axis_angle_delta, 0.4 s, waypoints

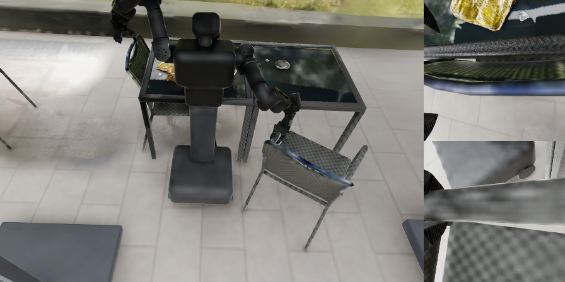R -175 -477 -101, -13 25 -96, -49 -86 -16, 28. L 404 541 221, 32 -14 -94, -2 99 -15, 94. Camera -1376 -23 1299, 64 -2 -76, 1 -100 4

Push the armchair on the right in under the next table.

right position: -2.0 7.6 0.3; rotation: 0.30 0.25 0.92 5.6; gripper: 2.4
left position: 0.0 0.0 0.0; rotation: -0.36 -0.75 0.55 0.1; gripper: 9.4
